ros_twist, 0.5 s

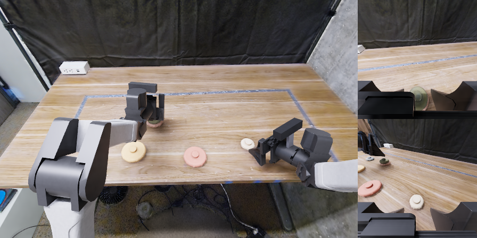R 402 -252 43, 82 43 -38, 48 -88 3, 74. L 579 143 78, 92 -17 -36, -18 -98 0, 74. Camera 15 49 626, 68 -2 -73, -4 -100 -1

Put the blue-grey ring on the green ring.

right_twist: {linear: {x: 0.000, y: 0.000, z: 0.000}, angular: {x: 0.00, y: 0.00, z: 0.00}}
right_gripper: {position: 0.074}
left_twist: {linear: {x: -0.021, y: 0.116, z: 0.009}, angular: {x: 0.01, y: 0.15, z: 0.21}}
left_gripper: {position: 0.074}
